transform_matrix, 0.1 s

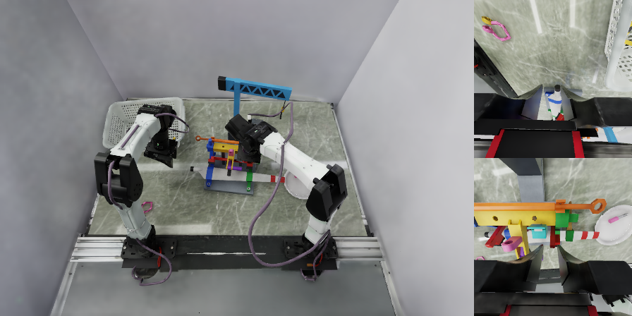R 303 -65 169, 44 -4 -90, -13 -99 -2, 32. L 316 243 130, -9 18 -98, 98 -15 -11, 42. Camera -150 -2 952, 50 -2 -86, 0 -100 2
right matrix: 0.890 -0.133 0.436 0.303 -0.128 -0.991 -0.043 -0.065 0.437 -0.018 -0.899 0.169; gripper: 0.032
left matrix: 0.164 0.983 -0.085 0.316 0.972 -0.146 0.184 0.243 0.169 -0.113 -0.979 0.130; gripper: 0.042

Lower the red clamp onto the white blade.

right matrix: 0.895 -0.128 0.427 0.305 -0.118 -0.992 -0.050 -0.070 0.430 -0.006 -0.903 0.160
left matrix: 0.216 0.976 -0.005 0.331 0.958 -0.211 0.196 0.275 0.190 -0.047 -0.981 0.148; gripper: 0.043
